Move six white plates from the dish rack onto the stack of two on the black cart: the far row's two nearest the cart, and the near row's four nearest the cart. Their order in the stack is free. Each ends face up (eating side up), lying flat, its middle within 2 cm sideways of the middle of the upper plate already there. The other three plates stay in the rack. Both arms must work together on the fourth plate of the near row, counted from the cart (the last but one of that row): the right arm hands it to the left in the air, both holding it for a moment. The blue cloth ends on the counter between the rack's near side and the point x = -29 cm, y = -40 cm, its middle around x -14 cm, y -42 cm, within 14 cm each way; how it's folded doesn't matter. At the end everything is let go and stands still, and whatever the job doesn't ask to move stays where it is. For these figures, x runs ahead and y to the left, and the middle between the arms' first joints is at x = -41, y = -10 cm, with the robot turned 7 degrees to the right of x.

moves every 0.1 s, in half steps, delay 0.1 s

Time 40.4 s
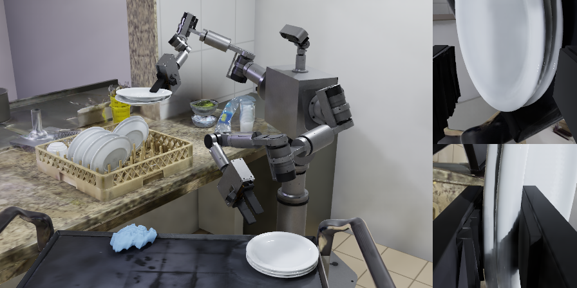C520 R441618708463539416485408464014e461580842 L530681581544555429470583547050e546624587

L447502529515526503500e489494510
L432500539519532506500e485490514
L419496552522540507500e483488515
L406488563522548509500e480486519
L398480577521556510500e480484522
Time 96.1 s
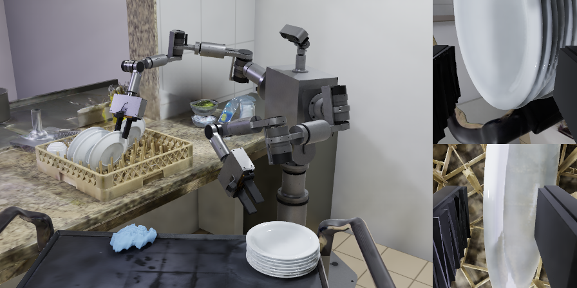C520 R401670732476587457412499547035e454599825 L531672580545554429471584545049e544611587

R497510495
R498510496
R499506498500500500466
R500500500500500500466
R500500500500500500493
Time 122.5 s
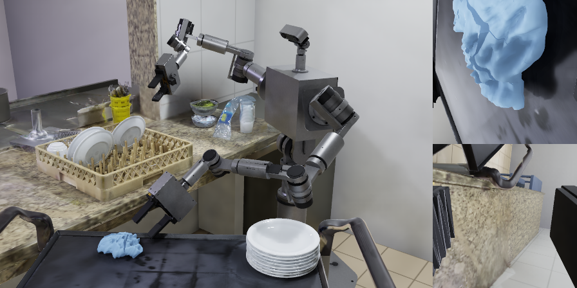C520 R441617708464539415485408464051e458588843 L445689578433558453548582532071e560649584

L481518494500502500500
L481518494
L481518494500504500500
L487512497
L487504491
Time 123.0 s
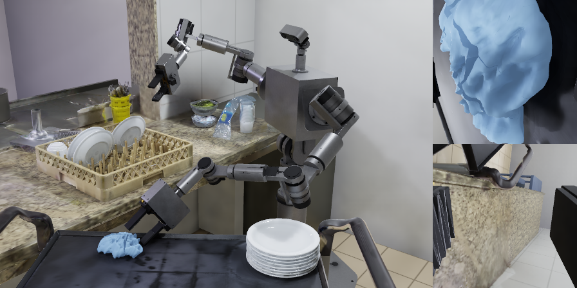C520 R441617708464539415485408464051e458588843 L440694576431557455548582531071e559650586

L479500486
L478500484
L478498487
L487500493
L487500491
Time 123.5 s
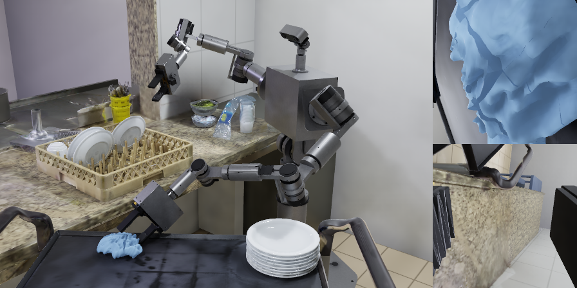C520 R441617708464539415485408464051e458588843 L434694573431557455548582531071e555650588

L479500486
L477498485
L478500487
L487500493
L497498499500500500460
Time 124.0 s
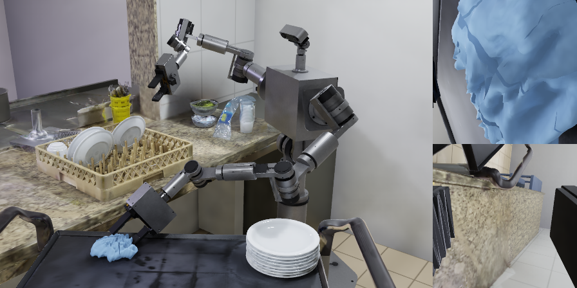C520 R441617708464539415485408464051e458588843 L429694570431557455548582531071e552649590

L500500500500500500460
L499500498500500500460
L500500500500500500465
L500500500500500500489
L500500500500500500489
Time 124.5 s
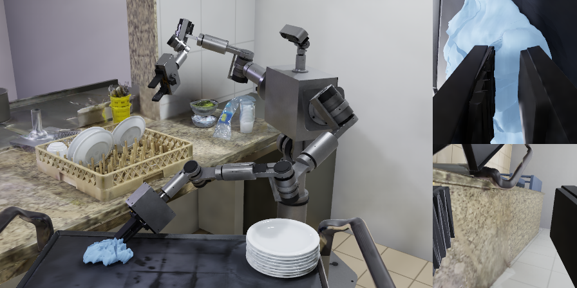C520 R441617708464539415485408464051e458588843 L429694570431557455548582531012e551648590

L500500500500500500489
L500488500
L500476500
L500472500
L500472500
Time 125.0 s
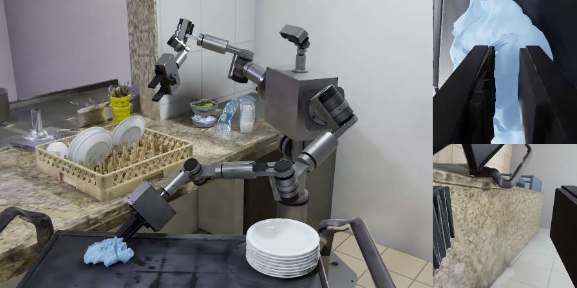C520 R441617708464539415485408464051e458588843 L429692570431557455549582531012e551647590

L499472498
L499474498
L500472500
L500472500
L498472501
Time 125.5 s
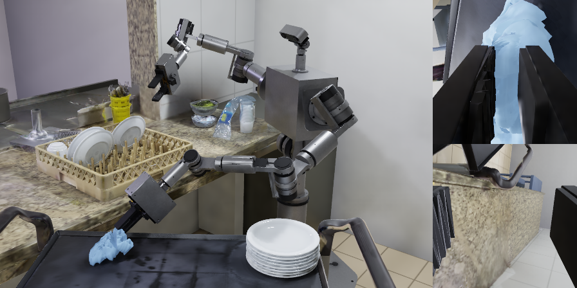C520 R441617708464539415485408464051e458588843 L429684570431557455549582531011e551644588

L498472501
L500470500
L500474500
L500486500
L500496500
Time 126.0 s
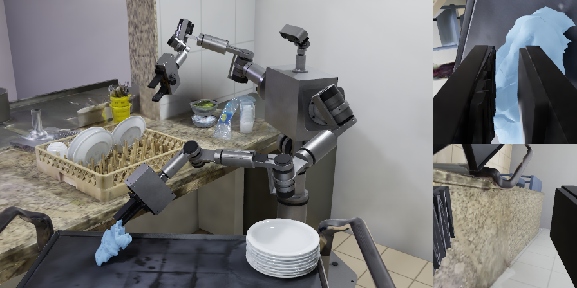C520 R441617708464539415485408464051e458588843 L429678570431557455548582531011e550642587

hold
hold
hold
hold
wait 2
L492496515497504504490e497502504
